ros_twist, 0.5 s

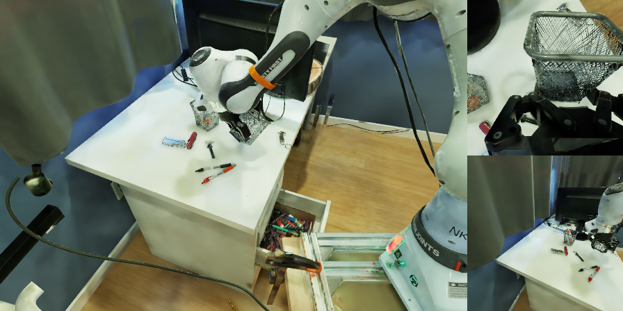R 467 403 83, 21 -30 -93, -82 -58 1, 77. Camera -293 417 712, 72 1 -69, 0 -100 -1

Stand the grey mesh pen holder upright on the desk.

twist: {linear: {x: 0.008, y: -0.011, z: -0.025}, angular: {x: -0.56, y: -0.40, z: 0.00}}
gripper: {position: 0.037}
